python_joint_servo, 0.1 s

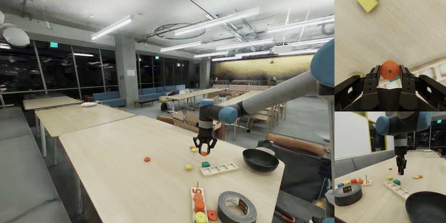R joints -213 -76 109 -122 -90 38, 514 -178 84, -1 0 -100, -95 -32 1, 34. Camera 401 542 511, 42 -87 -26, -90 -43 -1
arm.servo_j([-3.722, -1.334, 1.898, -2.124, -1.572, 0.663])
arm.gripper.move(0.034)

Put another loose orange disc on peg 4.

arm.servo_j([-3.565, -1.453, 1.953, -2.068, -1.572, 0.818])
arm.gripper.move(0.000)
